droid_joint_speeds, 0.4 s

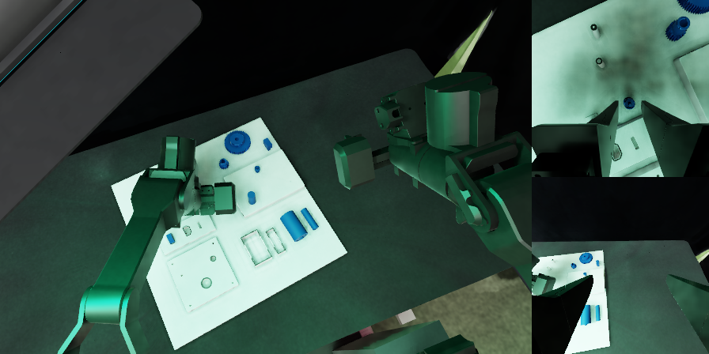R joints -2 70 74 -44 1 -1, 352 -261 286, 77 -3 -64, -3 -100 1, 86. L joints -25 128 98 -41 -2 -6, 462 44 32, 33 -11 -94, -31 -95 0, 27. Camera 131 -8 757, 41 -14 -90, -36 -93 -2

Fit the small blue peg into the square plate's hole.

[0.00, 0.00, 0.00, 0.00, 0.00, 0.00, 0.00, 0.01, 0.03, 0.01, 0.02, 0.00, 0.01, 0.74]
